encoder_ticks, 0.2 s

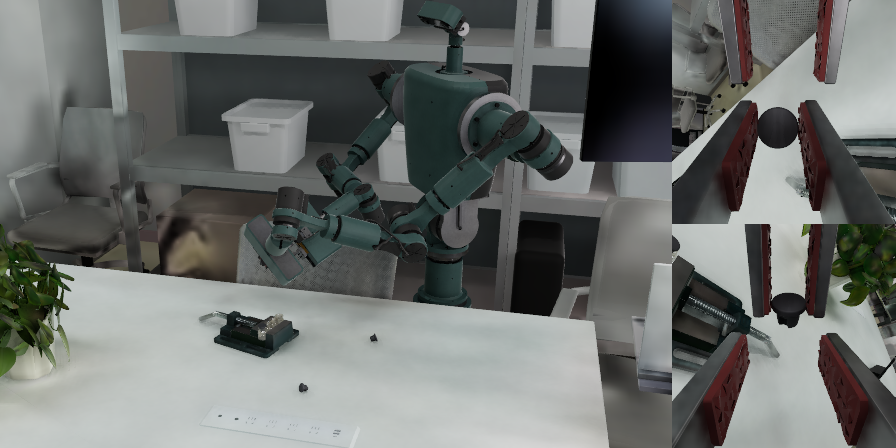R joints 144 -111 -5 66 -10 -77 -143, 495 81 163, 89 20 -42, 45 -51 73, 32. L joints -130 -110 86 -70 -40 103 134, 522 107 168, -7 -83 -55, -46 52 -73, 18. Camera 947 1738 870, -32 -88 -34, -94 34 0
3687,780,1989,2804,1936,1168,419,32,563,801,3023,1251,1591,3214,3572,18

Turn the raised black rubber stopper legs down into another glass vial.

3684,777,1989,2811,1934,1152,417,31,563,801,3023,1251,1591,3214,3572,0
